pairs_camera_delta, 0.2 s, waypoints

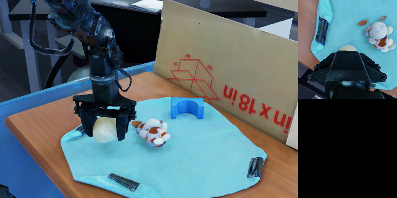R -67 47 667, 3 86 51, 97 9 -21, 41. Camera 398, 0 -88 -48

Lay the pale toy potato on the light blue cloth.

position x=+2 y=+10 z=-1 rotation rx=+0.4 ry=+0.8 rz=+0.7 grip=-41
